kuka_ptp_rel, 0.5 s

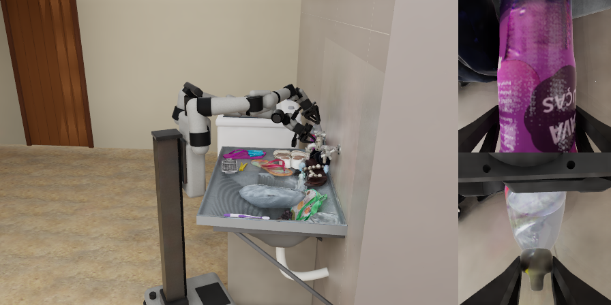R joints -92 16 -65 -57 -34 -5 -77, 691 -110 219, 51 -35 -79, 71 68 16, 26. L joints -71 8 -63 -58 -117 -19 2, 700 -98 114, 69 -56 -46, 68 72 15, 63. Torso joints 678. Base. Camera -537 -1818 792, 37 87 -34, 92 -39 0

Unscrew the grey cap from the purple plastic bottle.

R: PTP_REL {A1 -0.19, A2 4.84, A3 -0.49, A4 -3.50, A5 -1.45, A6 -9.65, A7 7.94}
R: GRIP(13.9)
L: PTP_REL {A1 -0.22, A2 0.04, A3 -0.04, A4 -0.32, A5 0.27, A6 -0.19, A7 -0.28}
L: GRIP(49.7)
